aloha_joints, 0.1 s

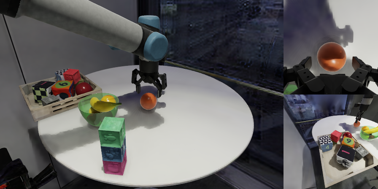R joints -190 -56 82 -116 -90 -30, 702 11 71, 0 0 -100, 34 -94 0, 85. Camera 184 -479 461, 61 63 -48, 71 -70 -1
[-3.317, -0.977, 1.433, -2.026, -1.572, -0.525, 1.00]

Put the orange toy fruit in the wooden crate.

[-3.318, -0.965, 1.449, -2.053, -1.572, -0.526, 1.00]
